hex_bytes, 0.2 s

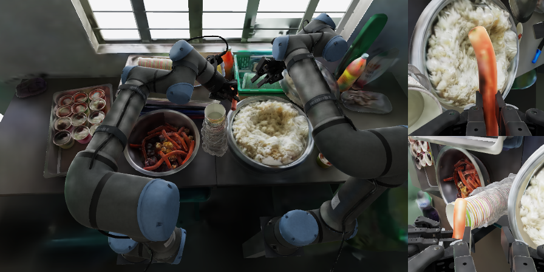R 224 695 677, -67 70 -24, 72 69 0, 36. L 129 715 603, 66 75 1, 75 -66 -6, 15. Camera 1081, 1 86 52, 100 -1 0

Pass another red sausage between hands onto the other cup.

8008057FD80080080096389E93993B79B8BC6D2FF4
